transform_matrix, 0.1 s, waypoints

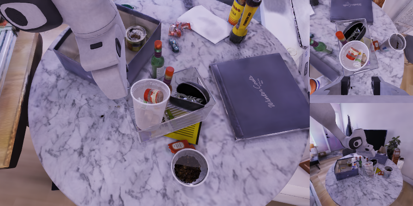R 541 -148 267, 21 -12 -97, 5 -99 14, 34. Camera 593 -433 670, 3 45 -89, 100 -7 0
matrix: 0.976 0.049 0.214 0.541 0.077 -0.989 -0.123 -0.148 0.206 0.136 -0.969 0.267; gripper: 0.034

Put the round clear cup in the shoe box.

matrix: 0.968 0.073 0.242 0.583 0.107 -0.985 -0.132 -0.174 0.229 0.154 -0.961 0.233; gripper: 0.032
